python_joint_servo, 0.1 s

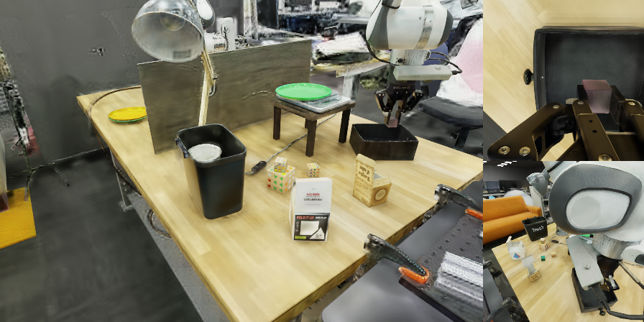R joints -14 29 -21 -125 21 151 -12, 449 -328 113, 0 0 -100, 64 77 0, 25. Camera 18 564 476, 70 -51 -49, -60 -80 -2
arm.servo_j([-0.242, 0.507, -0.365, -2.178, 0.367, 2.631, -0.214])
arm.gripper.move(0.025)

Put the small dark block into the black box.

arm.servo_j([-0.285, 0.629, -0.313, -2.112, 0.413, 2.689, -0.243])
arm.gripper.move(0.000)
